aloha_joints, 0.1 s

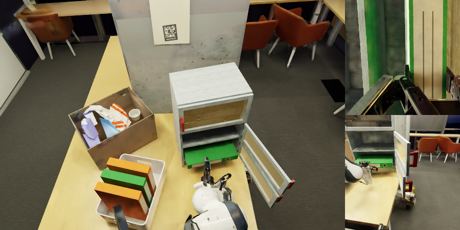R joints 35 49 -19 -112 -159 115 97, 751 144 131, 100 2 -1, -1 2 -100, 45. Camera 5 207 1389, 66 10 -74, 7 -99 -7
[0.606, 0.847, -0.338, -1.959, -2.769, 2.007, 1.687, 0.51]

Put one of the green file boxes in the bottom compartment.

[0.611, 0.952, -0.352, -1.843, -2.717, 2.032, 1.681, 0.13]
